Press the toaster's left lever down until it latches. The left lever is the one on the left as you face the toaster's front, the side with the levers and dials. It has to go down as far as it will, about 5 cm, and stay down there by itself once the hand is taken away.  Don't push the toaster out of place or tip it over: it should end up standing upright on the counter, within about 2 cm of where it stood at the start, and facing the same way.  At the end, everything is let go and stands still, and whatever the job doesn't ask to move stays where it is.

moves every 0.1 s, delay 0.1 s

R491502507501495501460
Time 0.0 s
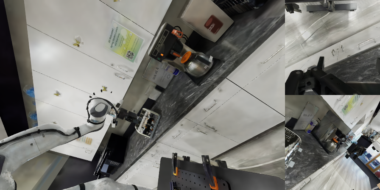C512 R393552377505599487418511556088e373443275

R482504515502490501460
R472506524503484502460
R465508531504480502460
R469507528504482502460
R468508529504481503460
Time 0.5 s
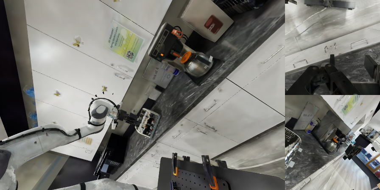C512 R386554382505599491411509544051e374443277

R468509531504480503460
R472508528503482502465
R470509529503482502474
R469510531503480502484
R473509528503482502494
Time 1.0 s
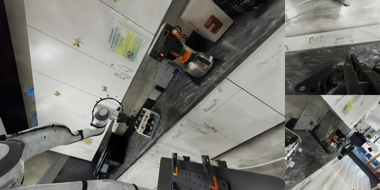C512 R373557392504600497402504521000e376443285

R472510530504481502500
R470512532504480502500
R474510528504482501500
R471512529504481501500
R470514531504479501500
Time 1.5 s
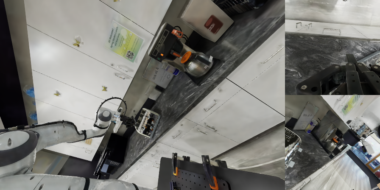C512 R363561400501600502400501501000e378444292

R473512528503482501500
R471514530503481502500
R470516532504480502500
R474515529504482502500
R474516528504482502500
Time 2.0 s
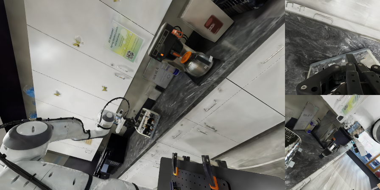C512 R352565409498600506402500479000e379446302

R475516526503483501500
R477515524503484501500
R480513522503486501500
R483511519503488501500
R487509516503490501500
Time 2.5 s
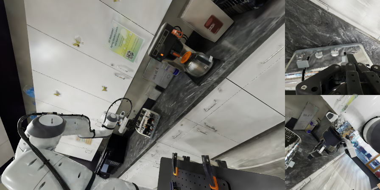C512 R343572417495599509408499460000e381450312

R489507514502492501500
R491506512502493500500
R492505511502493500500
R492505511502493500500
R492505510502493500500
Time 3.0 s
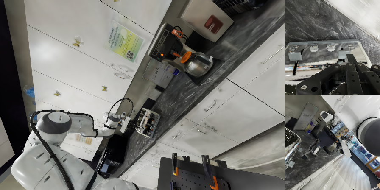C512 R340574420493599510412498453000e382452317

R494504509502495500500
R496502507502496500500
R498501506502497500500
R499500505502498500500
R499499504
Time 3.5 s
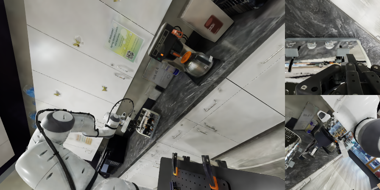C512 R339575421492599510413498451000e382453319

R499499504
R500499503
R500500502
hold
hold
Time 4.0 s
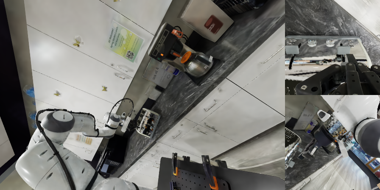C512 R339575422492599512414499449000e382453319

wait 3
R499508502
R499515505
R498523506
R498527506
R499528506
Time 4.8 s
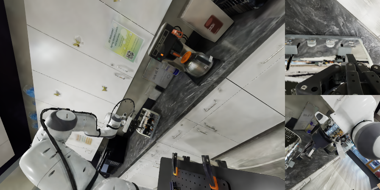C512 R339580423492599512415499447000e382455322

R499528505
R499525504
R499524503
R500522502
R500521501
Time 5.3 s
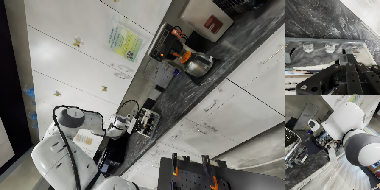C512 R338589424492599511415499447000e383459328

R500522501
R500524501
R500524501
R500524501
R500521501
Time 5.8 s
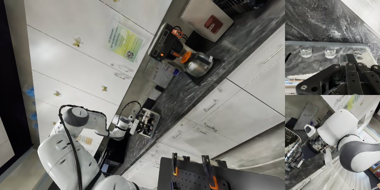C512 R338595424492599512415500447000e383461331

R500521501
R500521501
R500521501
R500520501
R500519501
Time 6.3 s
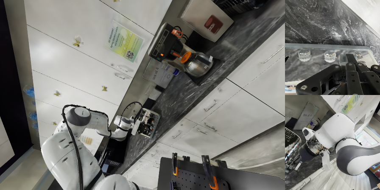C512 R338599424492599512415500447000e382463333

R500518501
R500517501
R500516501
R500517500
R500517500
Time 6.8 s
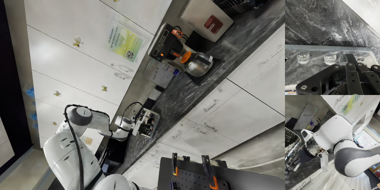C512 R338601424492599512415500447000e382464335

R500517500
R501517499
R501517498498502500500
R501517497498502500500
R501517497498503500500
R501517497498503500500
R501517497498503500500
R501503497498503500500
R501489497498503500500
R502472495498503500540
R504456492498503500540
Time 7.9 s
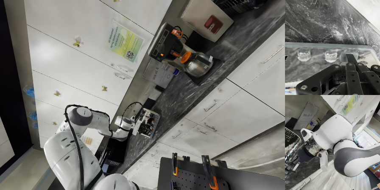C512 R337600426492599514415500447004e382463333

R508443486497503500540
R512435482498502499540
R515439476498501498540
R517447470497501498540
R516461468497501498540
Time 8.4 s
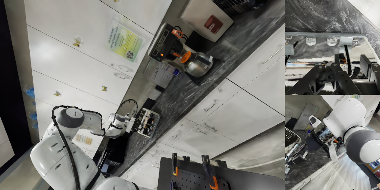C512 R338583426491599514414500448045e383457326

R515471469497501499538
R512482474497501499529
R510490478497501499520
R508494481497501499511
R506496483497501499500
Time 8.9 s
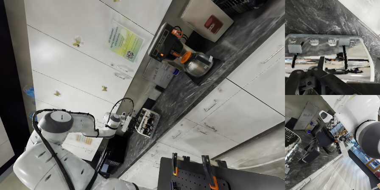C512 R340575422492599514415500448089e382452317

R506496485497501500500
R506495486497502500500
R506495488
R504495491
R502497495
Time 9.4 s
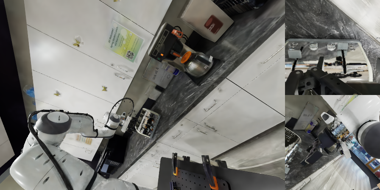C512 R342574418492599512414499449089e382451315

R500499498
hold
R499501502
R499501502
R499501502
R499501502
R499501502
R499501502
R499501502
R499501502
R499501502
R499501502
R499501502
R499501502
R499501502
R499501502
R499501502
